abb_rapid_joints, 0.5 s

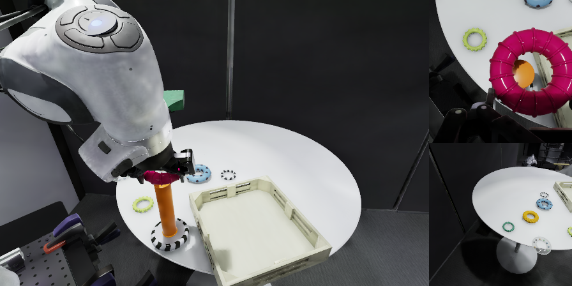R joints -16 -20 -15 -159 35 137 74, 370 -124 226, 30 36 -88, 76 -65 0, 82. Camera 185 -484 536, 60 63 -49, 72 -69 0
MoveAbsJ [-16.4,-20.3,-15.0,-158.8,35.4,137.0,74.1], vmax, fine, tool0;
g_MoveTo 82.2;

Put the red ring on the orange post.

MoveAbsJ [-15.7,-18.9,-15.7,-159.9,37.3,138.8,71.4], vmax, fine, tool0;
g_MoveTo 65.6;
